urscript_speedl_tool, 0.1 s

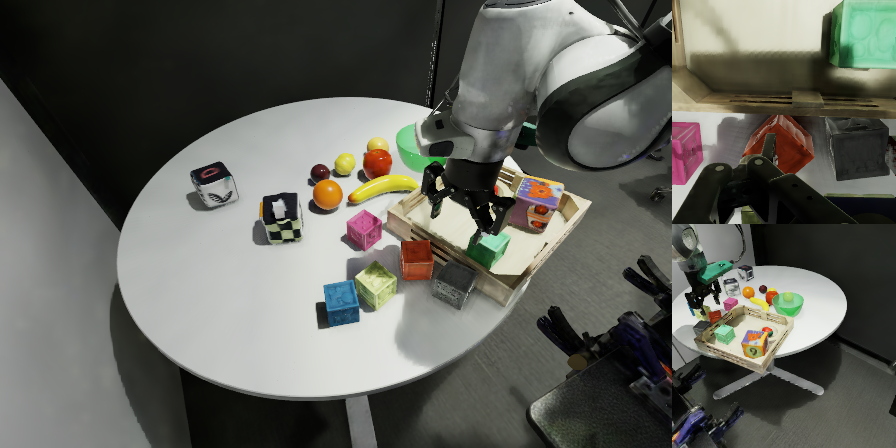R 171 440 408, -1 100 2, 67 3 -74, 80. Camera 554, -6 71 70, 100 8 0

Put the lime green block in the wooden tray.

speedl(in_tool([-0.135, -0.056, 0.006, 0.00, 0.00, 0.00]), a=5)
rq_move(23)
